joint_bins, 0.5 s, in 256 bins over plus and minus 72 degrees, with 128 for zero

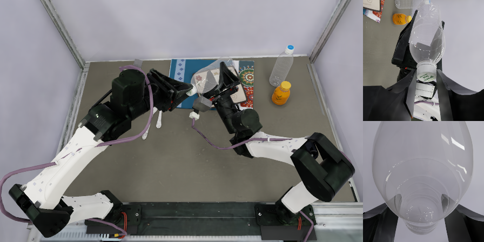R joints 41 89 42 76 8 -72, 374 -63 345, 76 45 47, -17 -56 81, 61. L joints -40 69 80 -30 1 -80, 274 31 386, 72 -61 -32, 13 -34 93, 29. Camera -162 10 959, 50 5 -86, 1 -100 -5

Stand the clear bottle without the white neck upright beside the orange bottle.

128 128 128 128 127 128 161 125 132 137 124 125 163 52
